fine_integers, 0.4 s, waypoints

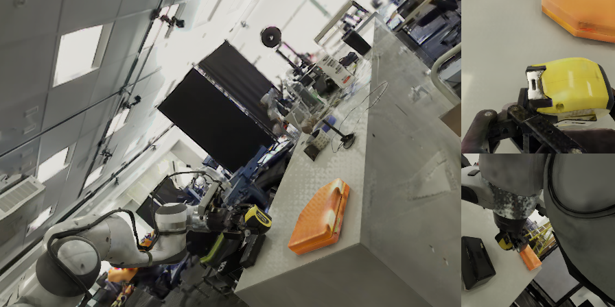R 624 249 69, 32 -68 -66, -91 -41 -2, 81. Camera 229 -534 345, 55 83 -7, 52 -41 -75
62382,24850,6931,21133,-13890,9729,8091

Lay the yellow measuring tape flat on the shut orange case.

63110,19808,8986,23456,-16084,5801,4106
